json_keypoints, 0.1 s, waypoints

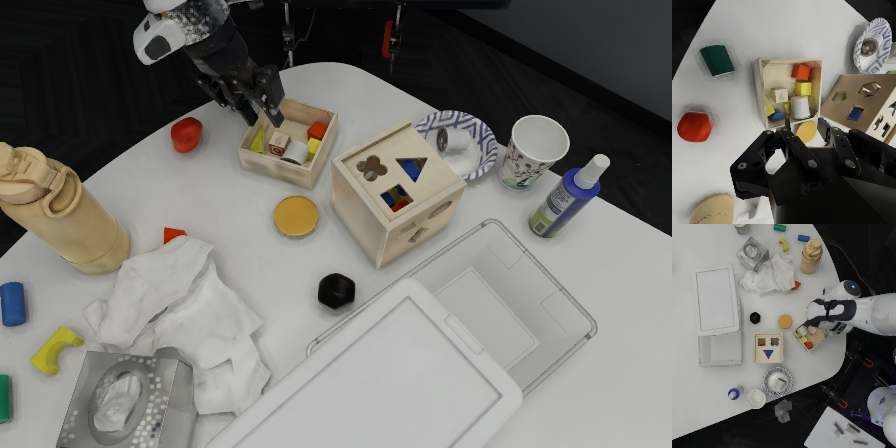R 446 -131 125, 14 37 -92, 34 86 39, 48. Camera 919 -13 704, -45 0 -89, -2 100 0
{"arm": {"points": [429.2, -175.2, 235.6, 434.1, -160.6, 111.8, 457.1, -102.2, 138.4]}}

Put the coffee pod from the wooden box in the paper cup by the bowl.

{"arm": {"points": [433.9, -160.5, 207.1, 439.7, -143.7, 83.6, 460.1, -84.9, 111.3]}}
